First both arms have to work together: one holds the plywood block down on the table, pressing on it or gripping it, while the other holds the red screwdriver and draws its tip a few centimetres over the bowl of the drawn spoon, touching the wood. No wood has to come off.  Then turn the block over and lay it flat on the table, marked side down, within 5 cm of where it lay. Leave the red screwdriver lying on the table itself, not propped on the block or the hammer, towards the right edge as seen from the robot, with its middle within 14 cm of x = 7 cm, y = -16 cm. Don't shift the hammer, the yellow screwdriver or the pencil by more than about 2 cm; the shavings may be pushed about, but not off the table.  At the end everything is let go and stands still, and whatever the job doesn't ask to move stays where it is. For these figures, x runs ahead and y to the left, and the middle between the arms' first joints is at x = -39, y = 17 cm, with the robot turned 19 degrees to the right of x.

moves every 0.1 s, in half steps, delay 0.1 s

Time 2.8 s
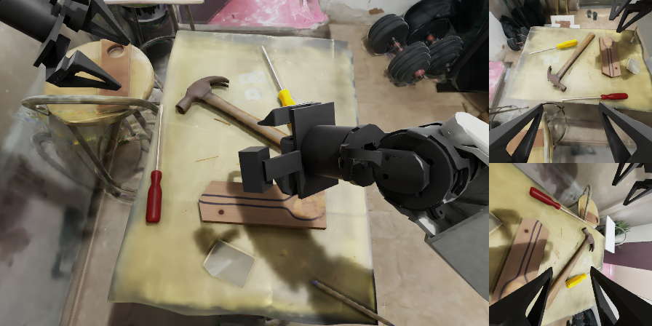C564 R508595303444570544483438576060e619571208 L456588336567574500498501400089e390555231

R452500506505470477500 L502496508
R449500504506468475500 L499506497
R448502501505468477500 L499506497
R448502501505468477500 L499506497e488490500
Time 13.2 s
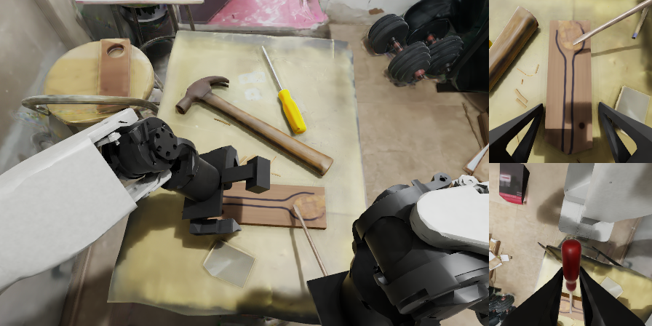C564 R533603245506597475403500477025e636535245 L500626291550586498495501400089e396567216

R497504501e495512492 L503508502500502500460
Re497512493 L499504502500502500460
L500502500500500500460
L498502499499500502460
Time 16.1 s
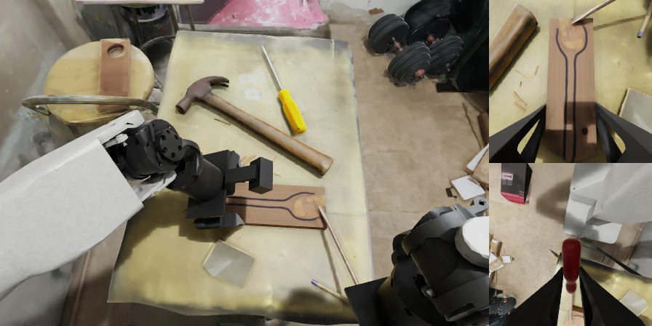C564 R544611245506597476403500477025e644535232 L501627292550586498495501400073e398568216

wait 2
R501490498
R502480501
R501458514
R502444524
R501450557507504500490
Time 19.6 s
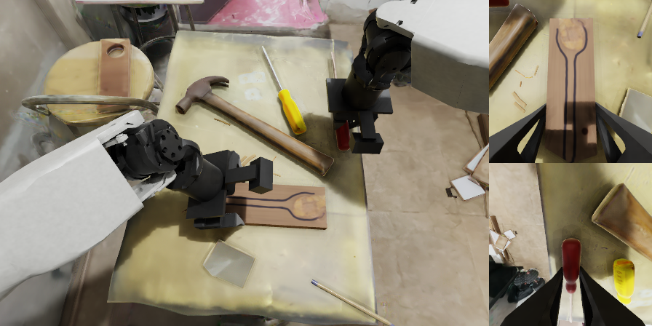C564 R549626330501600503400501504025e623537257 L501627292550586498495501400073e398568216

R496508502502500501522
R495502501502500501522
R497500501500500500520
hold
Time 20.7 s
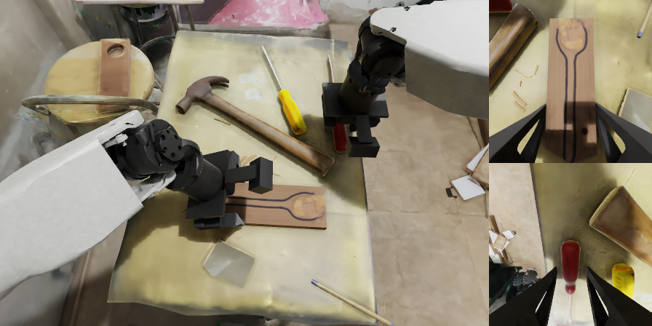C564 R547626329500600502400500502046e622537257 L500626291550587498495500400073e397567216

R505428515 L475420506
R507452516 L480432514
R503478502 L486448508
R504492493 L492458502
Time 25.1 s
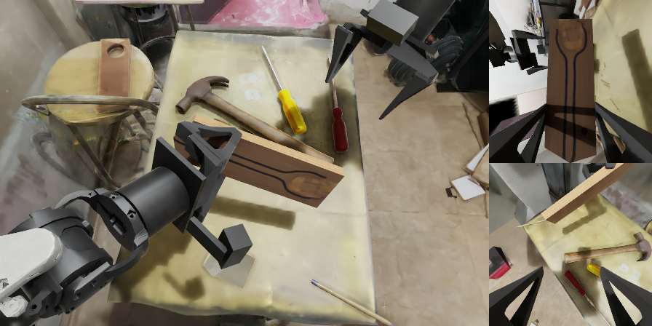C564 R540587318454576453430502571090e630524259 L498587296560541569468591474073e375552199

R501480482477522507500e521486489 L503484499537512501490
R502478485478522505500 L501482503538510502490
R500468493481524507500 L502482504538510502490
R499472490480524509500 L503482502537510501490
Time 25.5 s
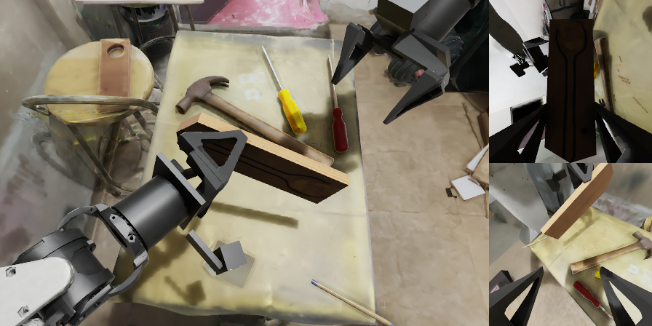C564 R540583314443565449442512581090e634523256 L499584296566523571466594502073e374551198

R498478485479522508500 L503484502537510501490
R500484481477522507500 L503482502539510501490
R500482481477522507500 L502480504539510501490
R499478483477522507500 L504480505539510501490
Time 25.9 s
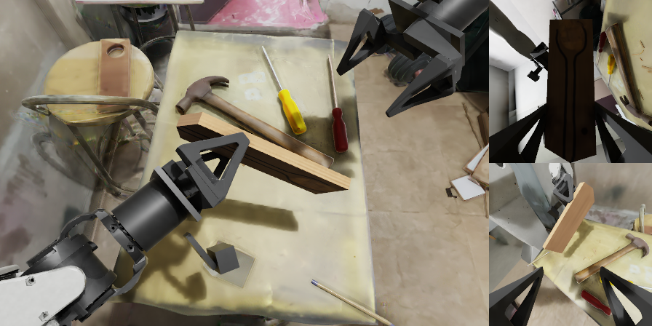C564 R539577312431553451455521587090e637523253 L500581296571504570466589529073e374552198

R499476486479522508500 L507478504539510501490
R499478486479522508500 L508478502538510502490
R500480481479522508500 L505478503537510501490
R498482480479522508500 L505476503538512500490
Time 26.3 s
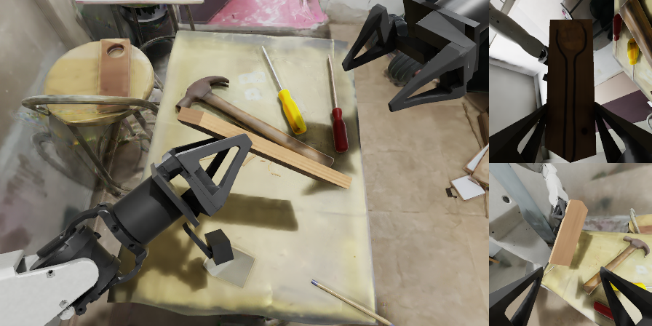C564 R538571310420541456468532589090e641524247 L501577296576487563468578554073e375553199

R487488478482518506500 L505478503539512501490
R477498477484514504500 L507480504539510501490e519518511
R466504475489508503500 L505482503532508501490e518516509
R463510475495502501500 L506486501524506498490
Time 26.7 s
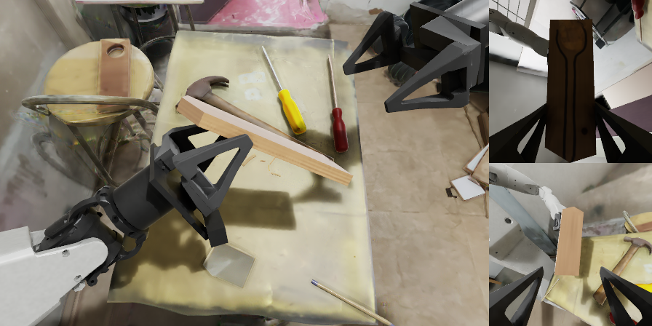C564 R535569307413533463478542588090e644524243 L501573297581473552473561575073e377555202

R468510480497500501500 L507490497519506500490
R472506485 L504492500516504500490
R478506486499500502500 L502490501513502501490
R483506490 L503492499510502499490
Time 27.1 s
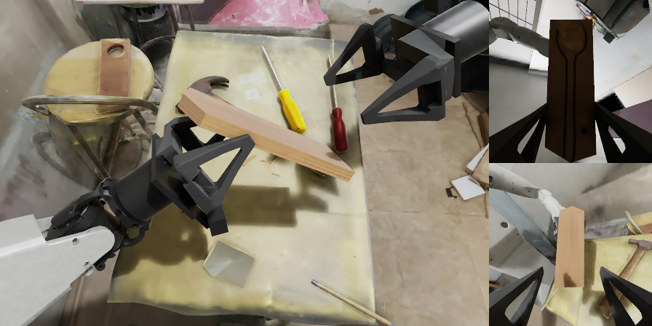C564 R529570304413532463479543588090e643526243 L502571297583467546475551582073e379557203

R485506491 L503494499510504499490
R485506491 L502494501510504499490
R485506491 L502492501509502501490
R485508491 L502492501509502501490
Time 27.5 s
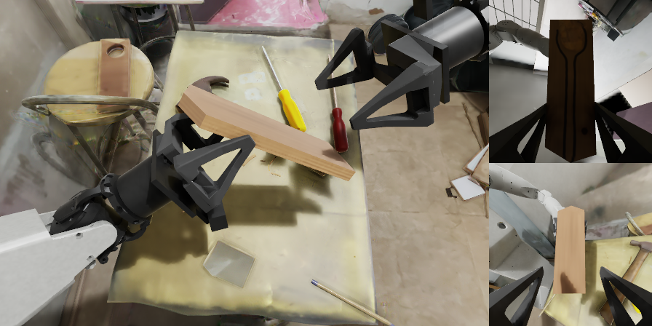C564 R526571303413532463479543588090e642527243 L502570297583464542477547585073e380557204

R488506493 L501494498507502500490
R494504494 L500496500
R498502496
R499502497
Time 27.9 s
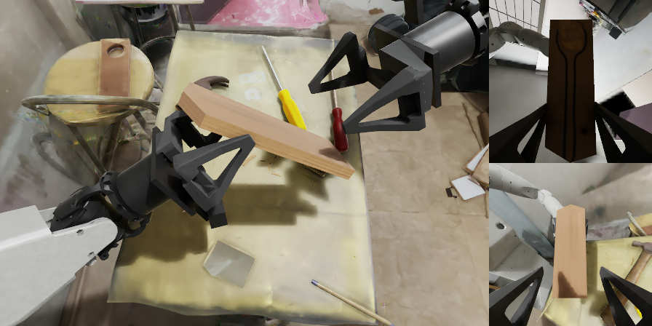C564 R525571302413532463479543588090e642528243 L502570297584464541477545587073e380557205

L503496499
hold
hold
hold
hold
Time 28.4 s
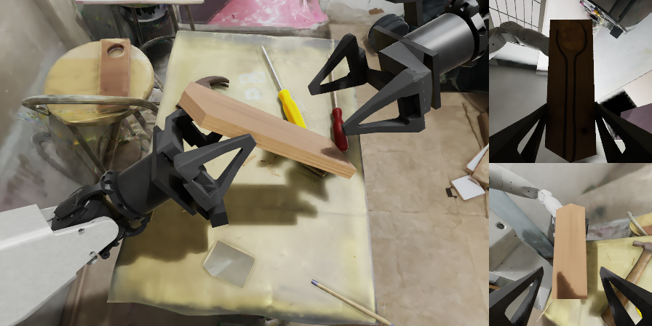C564 R525572302413532463479543588090e641529243 L502570297584463540478544587073e380557205

hold
R477510488499502502500
R454518476
R443522467497500501500
R445520467
R460512481
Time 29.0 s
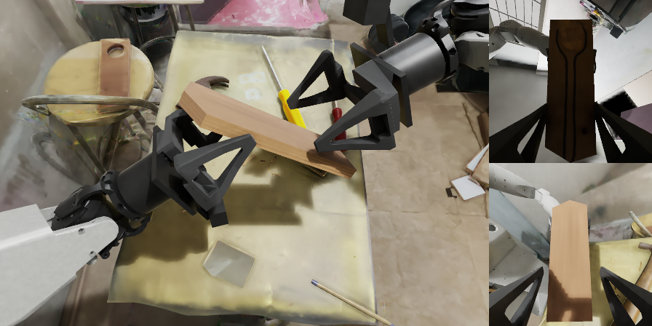C564 R515576297412532464480544588090e639531244 L502570297584463540478544587073e380557205

R475508487
R489504495500500500460
R497502501498500499460
R502500501498500499460
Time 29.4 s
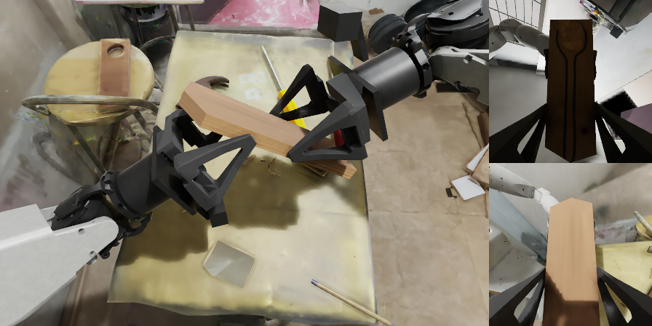C564 R512577296412531463479544587075e637533245 L502570297584463540478544587073e380557205

R503500502500500500460
R503500502500500500460
R502500501500500500460
L500500500500500500518
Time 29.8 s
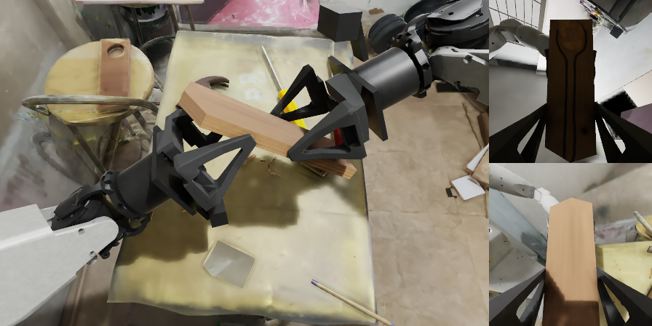C564 R512577296412531463479544587073e637533245 L502570297584463540478544587073e380557205

L500500500500500500518
L500500500500500500516
hold
hold
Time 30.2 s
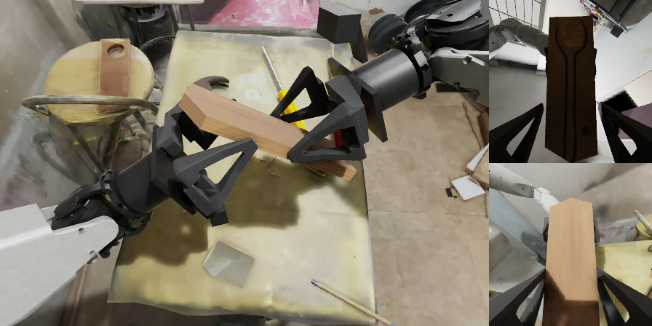C564 R512577295412531463479544587073e637533245 L502569297584463540478543587089e380557205

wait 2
L480506490
L462512482
R500504500502500497490 L442514476495500501500
R500510500503502495490 L430520473488500500500
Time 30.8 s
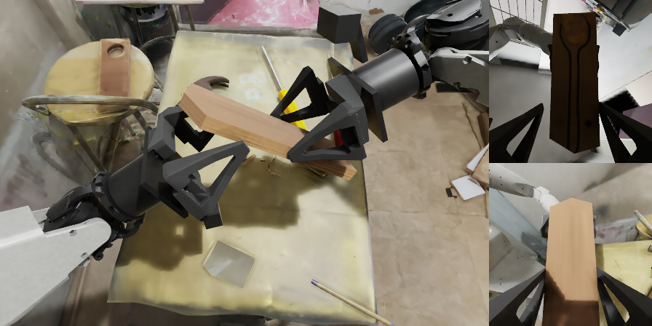C564 R512577295412531463479544587073e637533245 L499569295584461539479543588089e378555203

R501512498506502494490e500506493 L428518472488500500500
R500524496509502489490 L430510473481500500500
R501534491511502486490 L430502473475500499500
R502538489512502484490 L431498474477500500500
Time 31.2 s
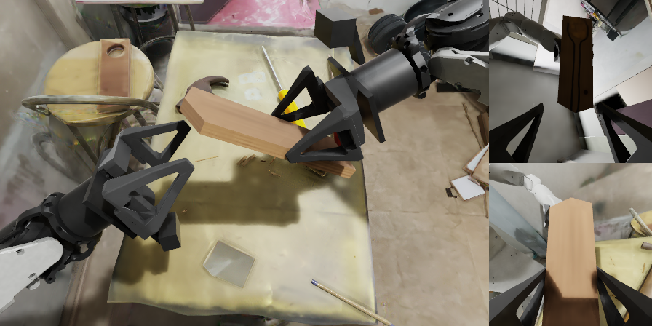C564 R512580296414538467483540590073e638534244 L485571291583465543479553582089e370546197

R501538491515504483490 L428500475477502500500
R501538494518504483490 L427498474473502498500
R501538491515504483490 L430498476475502499500
R501546491517504480490 L440500480478502501500
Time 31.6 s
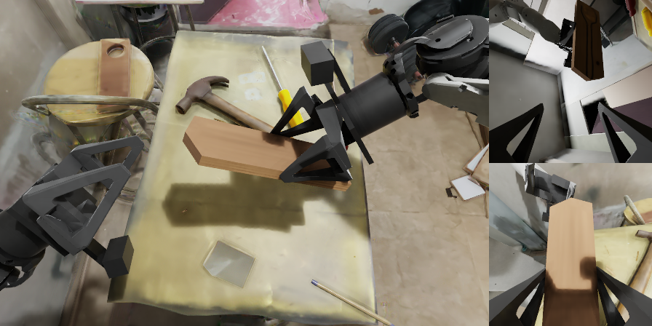C564 R512589295419552474491532594073e638534243 L472569286582471548481567572089e361533192

R502554489522506476490 L448500482481500500500
R503558488526506473490 L470500488488500500500
R500558484523504474490e496518488 L489502491
R501558487523504474490e491524488
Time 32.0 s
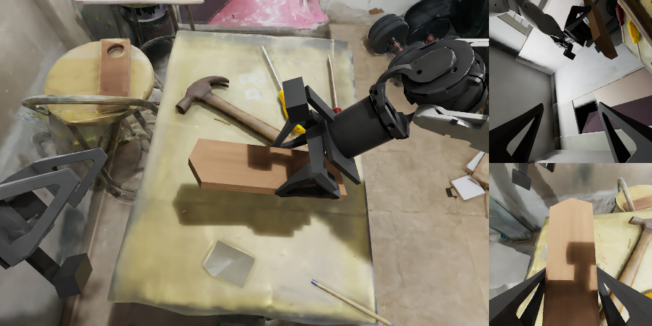C564 R513600294429569488499517599073e639534242 L463569284583476551481574565089e356523190

R499562486522506476490 Le503508490
R492564483516504482490 Le503508490
R491566488513502487490 L501506494
R494566491507500493490 L501508494
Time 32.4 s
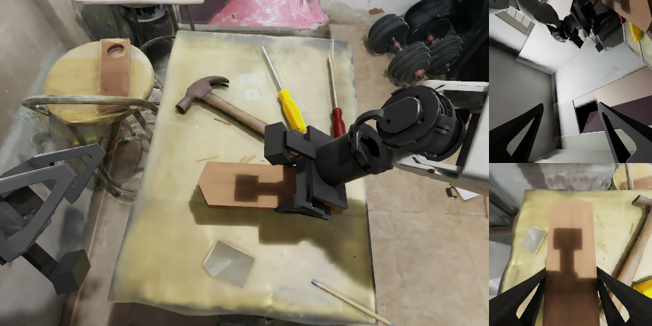C564 R514612292441581501505502600073e637539240 L463569284583476551482574565089e356523189

R496564495 L500496504
R497552501 L499496506
R497540501
R497526501
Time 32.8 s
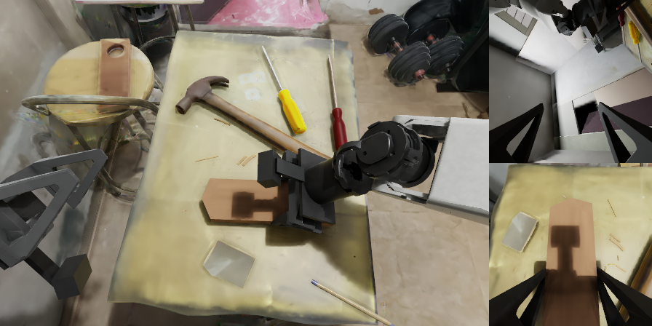C564 R514624291443582502505501600073e634543240 L463569284583476551482574565089e356524189

R495516497
R494508499502500501515
R497504498501500498515e497510493
R496500500501500498514
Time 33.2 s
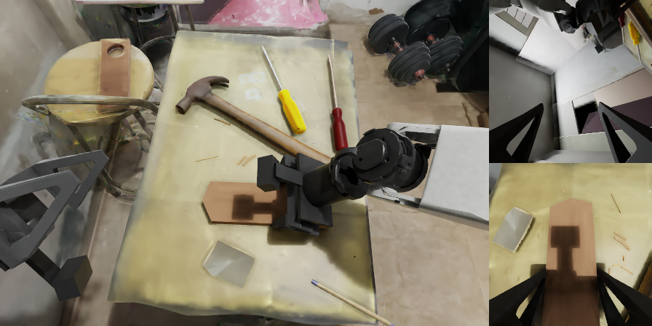C564 R514627292443582503506500600078e633544239 L464569283583476551482574565089e356524189

R498504496
R500506493
R500504493
hold
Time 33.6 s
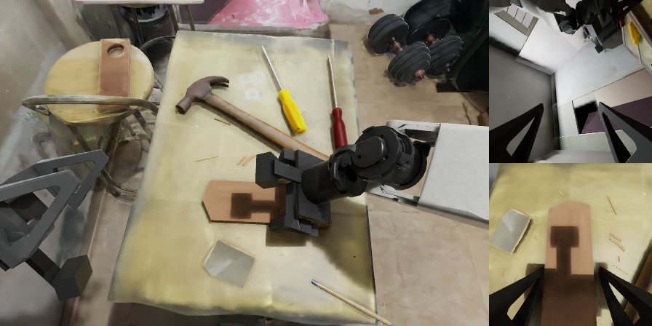C564 R513627293443582504506499600086e633545239 L464569283583476551482574565089e356524189

R502488501
R506476501
R512452500
R518440501
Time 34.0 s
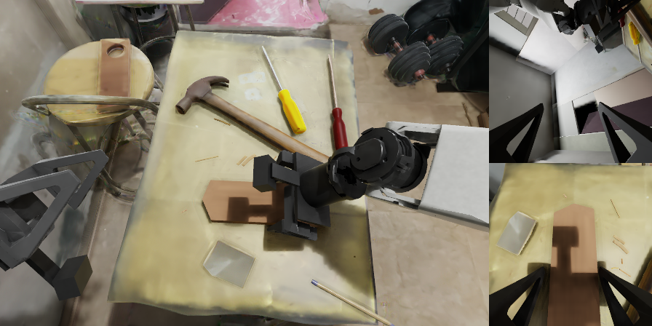C564 R513624290443582503505500600086e633544239 L464569283583476551482574565089e356524189

R516450508
R514458508
R511464502
R512468500
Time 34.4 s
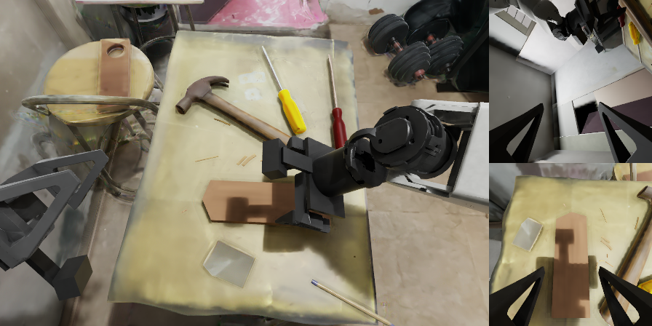C564 R515614291443582504505499600086e637540238 L464569283583476551482574565089e356524189

R511472502
R510476506 Le503506490
R507482504 Le503508490
R503484502 L500504496
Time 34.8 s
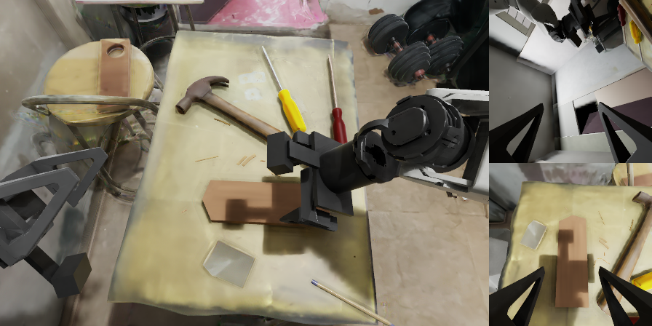C564 R516610291443582504505499600086e639538238 L463568284583475550482573566089e356524188

R504484500 L500504496
R506480501 L498496503
R507480504 L499494506
R507486504
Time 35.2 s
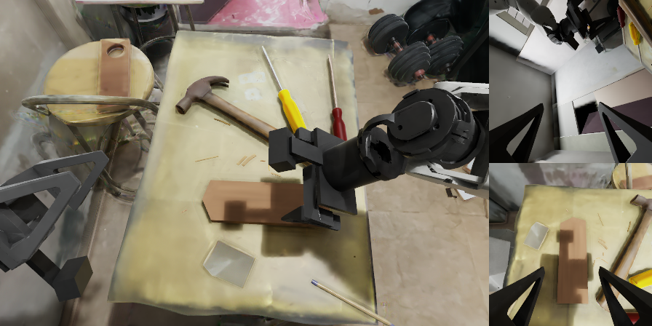C564 R517608291443582503505499600086e640537238 L464569283583475550482574565089e357525188

R503494502
hold
hold
hold
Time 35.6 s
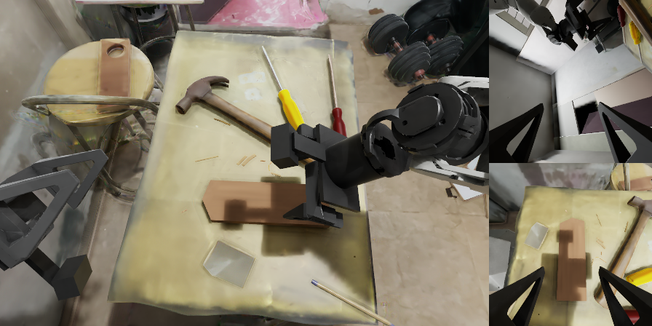C564 R517606291443582504505499600086e640536238 L464569283583475550482574565089e357525188

hold
hold
hold
hold
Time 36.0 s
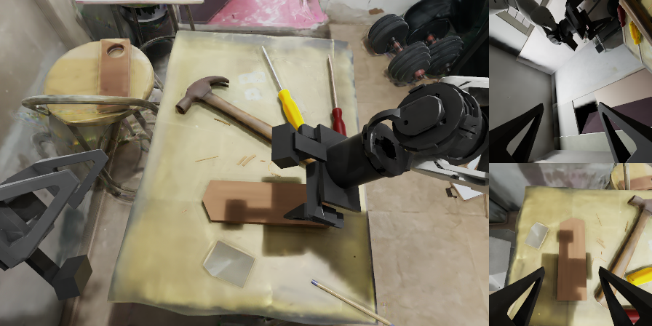C564 R517606291443582504505499600086e640536238 L464569283583475550482574565089e357525188

hold
hold
hold
hold
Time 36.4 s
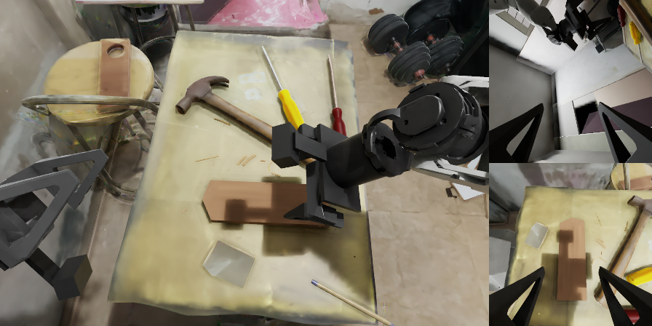C564 R517606291443582504505499600086e640536238 L464569283583475550482574565089e357525188

hold
hold
hold
hold
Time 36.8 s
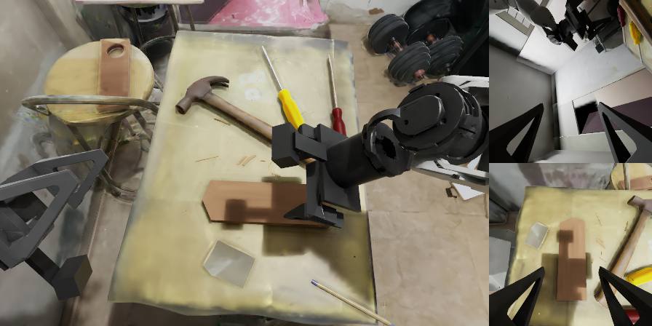C564 R517606291443582504505499600086e640536238 L464569283583475550482574565089e357525188

done
